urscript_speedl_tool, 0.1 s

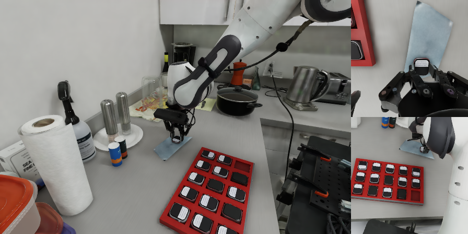R 15 464 649, 0 100 0, -89 0 45, 40. Camera 483, 1 48 88, 100 -2 0

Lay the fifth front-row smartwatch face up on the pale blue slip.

speedl(in_tool([0.000, 0.000, 0.000, 0.00, 0.00, 0.00]), a=5)
rq_move(93)
